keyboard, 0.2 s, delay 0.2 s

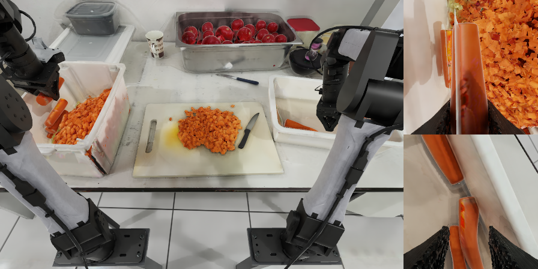R 407 473 406, 28 91 -31, -58 -10 -81, 44. L -407 369 413, -11 99 12, 99 12 -3, 30. Camera 562, 1 79 61, 100 -1 0

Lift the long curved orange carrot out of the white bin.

R> r1 s1 L> x30
